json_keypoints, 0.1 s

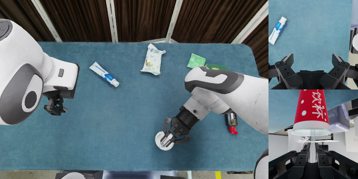R 231 -121 146, -72 57 -39, -62 -79 0, 11. L 327 246 317, 0 -3 -100, -100 -3 0, 85. Camera 165 8 872, 36 2 -93, 10 -100 1
{"right": {"points": [317.5, -189.5, 192.0, 240.3, -108.7, 145.6, 220.9, -133.3, 145.6]}, "left": {"points": [327.8, 249.5, 436.9, 275.0, 244.9, 317.1, 379.9, 247.8, 316.8]}}

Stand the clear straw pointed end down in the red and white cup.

{"right": {"points": [317.9, -191.7, 194.3, 254.0, -95.0, 147.0, 209.4, -150.6, 147.5]}}
